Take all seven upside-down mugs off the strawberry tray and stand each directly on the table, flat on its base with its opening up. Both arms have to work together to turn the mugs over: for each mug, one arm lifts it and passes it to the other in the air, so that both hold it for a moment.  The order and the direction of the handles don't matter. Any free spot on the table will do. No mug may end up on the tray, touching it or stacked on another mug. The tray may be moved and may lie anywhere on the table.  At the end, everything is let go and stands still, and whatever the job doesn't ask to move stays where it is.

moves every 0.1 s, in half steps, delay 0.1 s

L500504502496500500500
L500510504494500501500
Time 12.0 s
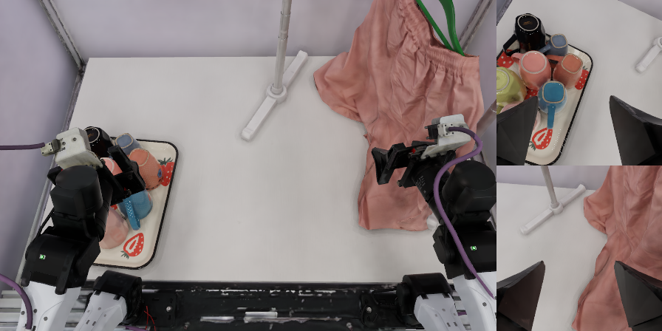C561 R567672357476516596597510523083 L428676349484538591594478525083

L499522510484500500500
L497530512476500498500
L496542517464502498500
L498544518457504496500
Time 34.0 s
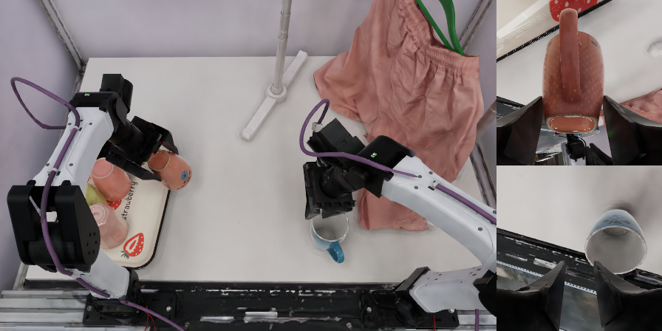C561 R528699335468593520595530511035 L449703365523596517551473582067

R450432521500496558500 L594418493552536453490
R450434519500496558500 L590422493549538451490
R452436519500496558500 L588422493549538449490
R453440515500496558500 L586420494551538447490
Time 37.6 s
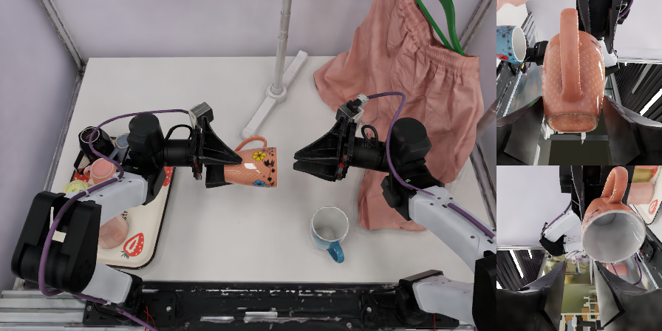C561 R518667348402500522500600498035 L492678350600502499502400502067

L500494504
L500498504
L500498504
L500500504
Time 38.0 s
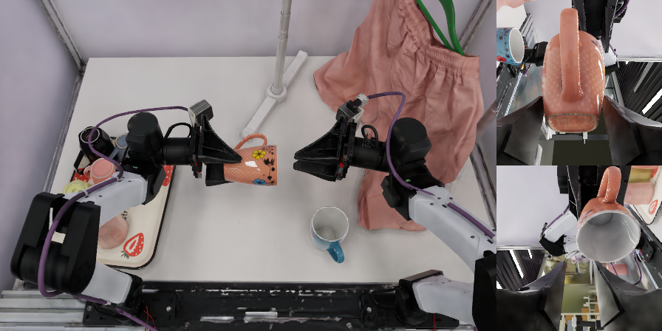C561 R518667348402500522500600498035 L492677350600501499501400501067

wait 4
R487500507
R473498515
R448496519
R428486521
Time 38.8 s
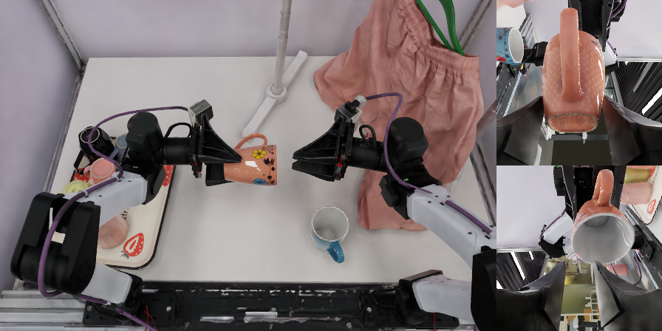C561 R516670349402502522501600493035 L492677350600501499501400502067

R427472517508502501500
R439466516512504503500
R457468514512506503500
R465474510510504503500
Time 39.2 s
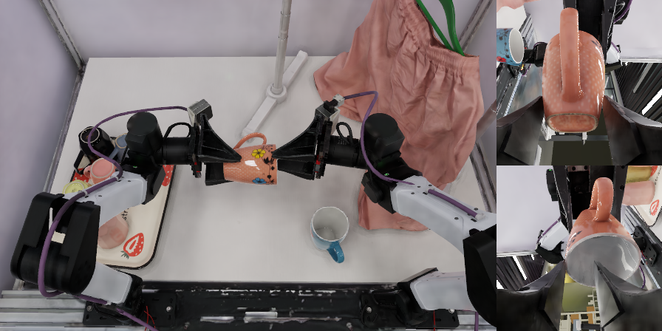C561 R506670350402503520502600492035 L492677350600501500501400502067

R475474511510504503500
R479472508512504503500
R480470506513502505466
R482470506513502505466
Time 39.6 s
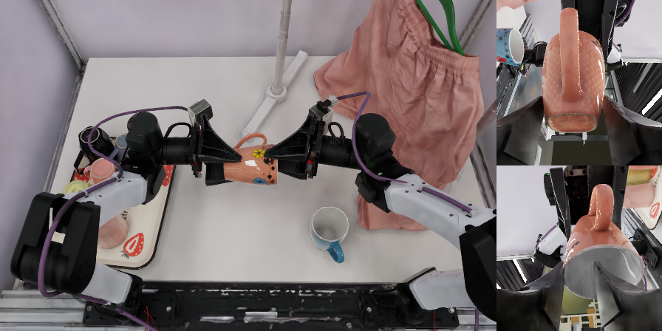C561 R504669351402503522501600493023 L492677350600502500502400502067

R484478504510502503478
R486496501504502500495
R486496501504500500495
R486496501504502500495
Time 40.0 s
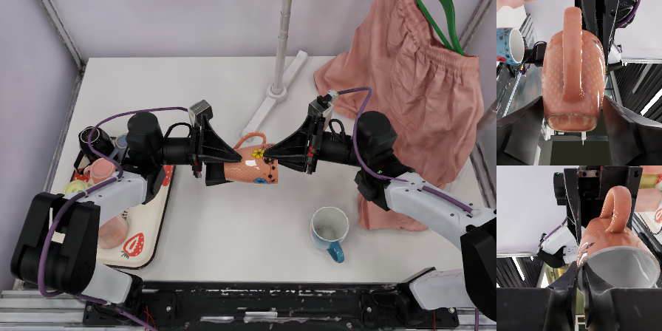C561 R504667351402501522500600496007 L492678350600502500502400502067

R486496501
R486496501
R488496501
R490496501
R490496501 L502500500502500500517
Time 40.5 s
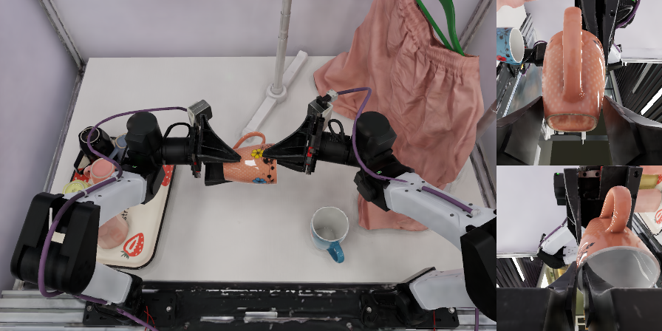C561 R503667351403501522500600496007 L491678350600502499502400502067

R490496501 L500500500502500500517
R498496500 L488500499502500500516
R514488501 L476502500
R540490502504500500495 L454508505500498504500
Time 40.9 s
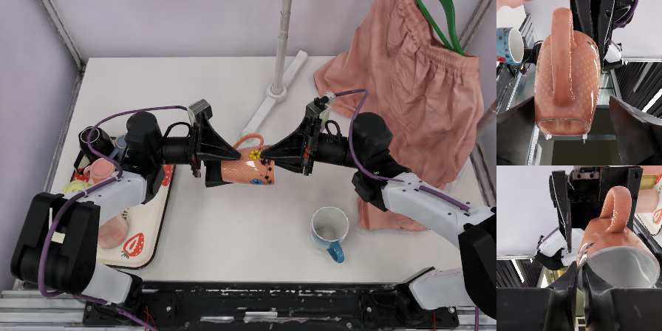C561 R502668352403502523501600495007 L491677350600501499501400501083

R565492504 L437514508501496506500
R580508516505500489495 L439528510499494510500
R584518520507500485495 L455540509495496513500
R570518515508496483495 L472552503489498513500
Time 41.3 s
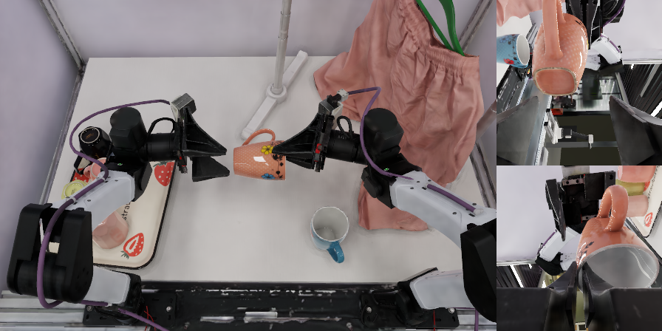C561 R511672357404508528506600493006 L483676354600503506504400495083

R558520518510494479495 L474558501485498516500
R551520527512494475495 L472560499486494517500
R545516532512494477495 L470556499488494517500
R538530538509494471495 L464560498488490523500
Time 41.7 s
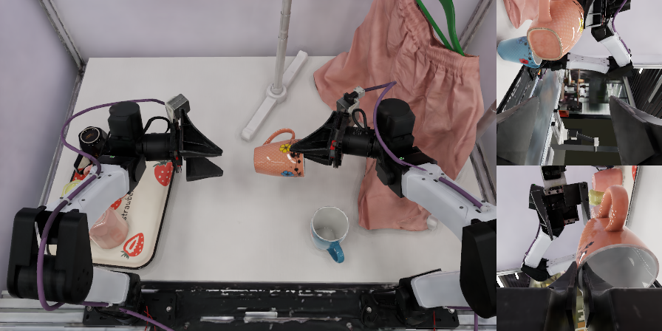C561 R519679363407520531519598493006 L481681355599510508511401495083

R532544539505494465495 L455564496489488527500
R521528528505492473495 L461554492488492523500
R521530532507494471495 L449560489487492529500
R523530532507494467495 L440564484485492536500
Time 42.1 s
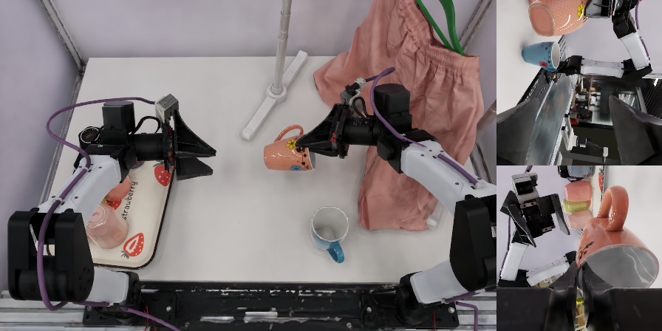C561 R522688369411536529535593492006 L475685357597521515522403493083

R526528542506496463495 L418564488484492544500
R529526545506496461495 L406568483481492548500
R527516529503498470495 L423564471478498538500
R526512524501496472495 L422558460475502537500
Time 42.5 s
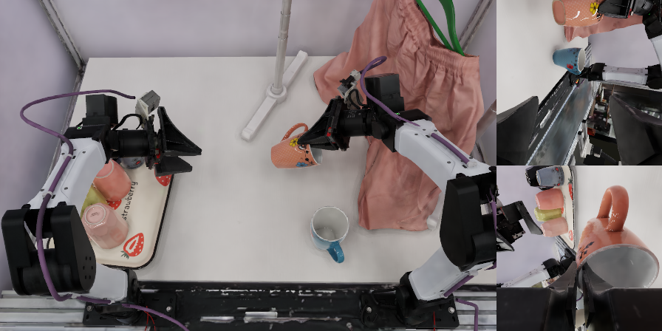C561 R525695377421553529554584493006 L463689362588540525543410492083

R528508521501498474495 L419552456475504537500
R524502524502496476495 L420542462475504535500
R525500526504496476495 L412536461477506534500
R522500524501496474495 L413534454475508535500
